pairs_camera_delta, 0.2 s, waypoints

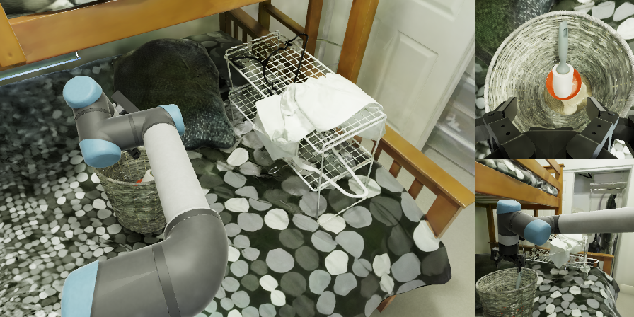R -318 -35 1072, 6 38 92, 71 63 -31, 85. Camera 1106, 0 -67 -74

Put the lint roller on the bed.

position x=+9 y=+5 z=+25 rotation rx=-1.3 ry=+2.6 rz=+0.1
